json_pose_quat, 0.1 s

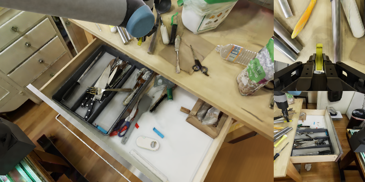R 668 -123 274, 0 0 -100, 33 -94 -1, 13. Camera 241 -459 833, 35 29 -89, 65 -76 0
{"arm": {"position": [0.668, -0.123, 0.274], "rotation": [0.002, -0.985, -0.170, 0.001], "gripper": 0.013}}

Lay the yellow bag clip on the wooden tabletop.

{"arm": {"position": [0.668, -0.123, 0.262], "rotation": [0.003, -0.985, -0.170, 0.002], "gripper": 0.000}}
